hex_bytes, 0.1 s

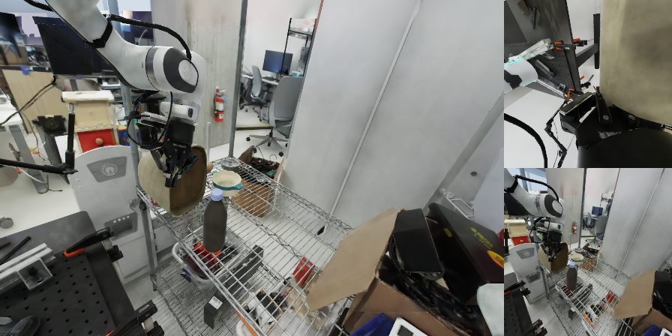R -177 348 484, -7 87 -49, 70 39 60, 11. Camera 559, 6 49 87, 99 -13 0

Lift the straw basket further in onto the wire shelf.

802801805800800800FFF
